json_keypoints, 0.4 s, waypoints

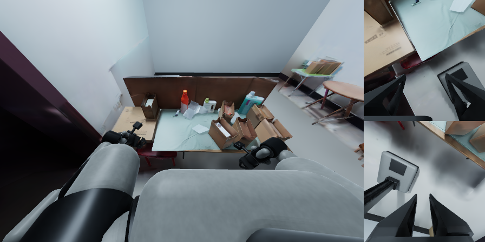R 289 -298 264, 7 4 -100, 45 -89 -1, 28. L 447 342 271, 46 -24 -86, -46 -89 -1, 89. Base. Camera 64 59 863, 69 0 -72, 1 -100 1
{"right": {"points": [280.8, -302.8, 383.5, 278.3, -276.6, 264.1, 299.7, -319.0, 263.8]}, "left": {"points": [391.2, 370.0, 373.7, 421.4, 293.5, 270.8, 471.8, 389.9, 271.4]}, "base": [0.0, 0.0, 0.000]}

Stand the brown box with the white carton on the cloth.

{"right": {"points": [280.7, -302.6, 383.5, 278.0, -276.4, 264.0, 299.4, -318.8, 263.7]}, "left": {"points": [391.2, 369.9, 373.6, 421.3, 293.5, 270.5, 471.8, 390.0, 271.3]}, "base": [19.7, -1.3, -0.001]}
